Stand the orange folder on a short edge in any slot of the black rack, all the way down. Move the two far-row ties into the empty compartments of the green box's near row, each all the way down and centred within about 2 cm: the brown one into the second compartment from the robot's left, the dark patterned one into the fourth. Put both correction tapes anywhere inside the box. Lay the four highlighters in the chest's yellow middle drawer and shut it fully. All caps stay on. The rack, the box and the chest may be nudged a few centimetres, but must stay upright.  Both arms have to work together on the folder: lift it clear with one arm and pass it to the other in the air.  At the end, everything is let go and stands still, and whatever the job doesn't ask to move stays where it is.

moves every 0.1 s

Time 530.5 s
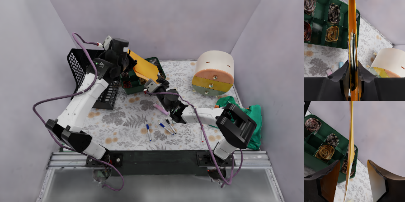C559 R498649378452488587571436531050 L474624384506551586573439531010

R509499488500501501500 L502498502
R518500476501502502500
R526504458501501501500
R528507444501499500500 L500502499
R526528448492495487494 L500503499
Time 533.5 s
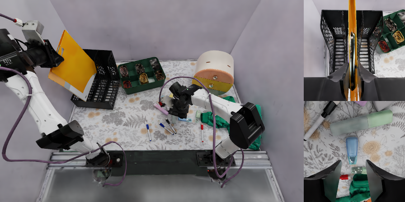C559 R538693343483598511522493597044 L399605374514543589599495487010

L504497522
L504495508
L504499499
L504501497
L504502497
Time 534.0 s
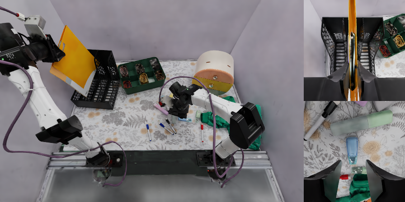C559 R538693343483598511522493597044 L400603379514541590599496487010

L504503497
L504503498
L503503499
L502503500
L501502501
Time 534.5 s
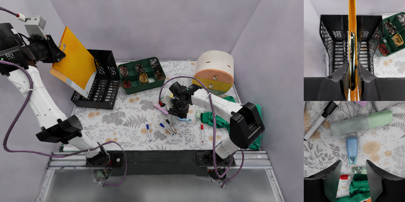C559 R538693343483598511521493597044 L400604378514543589599494487010

L502501501
L502499501
L502499500
hold
hold
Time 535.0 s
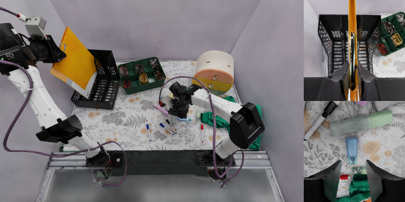C559 R538693343483598511521493597044 L401604378516543589599493486010

hold
hold
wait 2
L497509510499498503491
L495519519498497505491
L495532526495496505491
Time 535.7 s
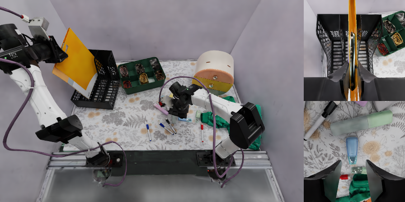C559 R538693343483598511521493597044 L401608381517545588599493485010

L495537529494496505491
L495535527494495506491
L494535526495496506491
L493539525494496505491
L492544523494496504491
